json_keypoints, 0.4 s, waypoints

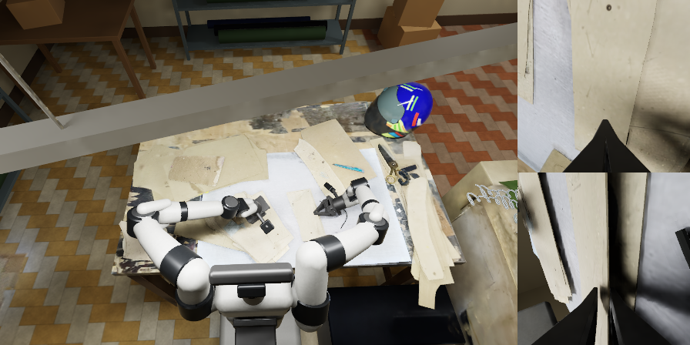R 383 -275 21, -10 82 -56, 7 -55 -83, 10. L 359 -35 81, 17 -31 -93, -47 81 -36, 0. Camera -160 -24 1204, 54 0 -84, -4 -100 -2
{"right": {"points": [394.2, -374.4, 87.9, 381.6, -267.1, 33.4, 383.8, -283.8, 8.4]}, "left": {"points": [337.8, 2.6, 193.6, 353.9, -26.7, 77.9, 363.3, -42.9, 85.0]}}

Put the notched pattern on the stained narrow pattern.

{"right": {"points": [393.0, -373.0, 88.4, 379.5, -262.9, 38.0, 382.4, -286.3, 3.5]}, "left": {"points": [337.7, 2.3, 193.5, 353.9, -27.0, 77.9, 363.2, -43.1, 85.0]}}
